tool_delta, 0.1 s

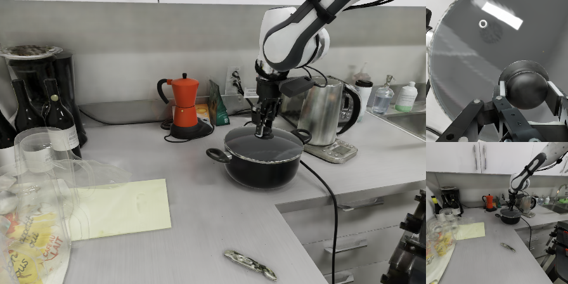R 165 368 785, 0 100 0, -69 0 -73, 47. Camera 515, 1 46 89, 100 -2 0

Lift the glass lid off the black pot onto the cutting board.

R501500497501500500460
